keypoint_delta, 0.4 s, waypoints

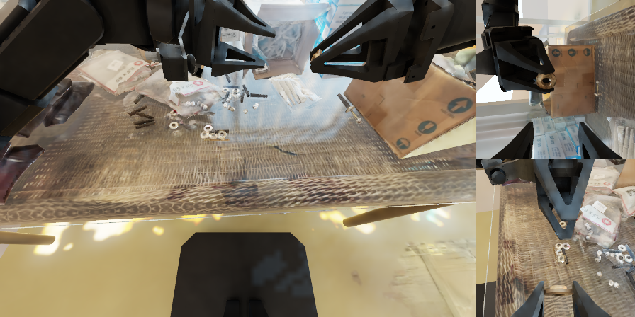R 109 116 220, -88 45 16, 19 1 98, 23. L 33 114 244, 97 21 -13, -21 98 -1, 36. Base. Camera 332, 0 86 50, 100 0 0

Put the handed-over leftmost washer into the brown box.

R543484502520524524512524479 L493494486485534521503532542 B500500502
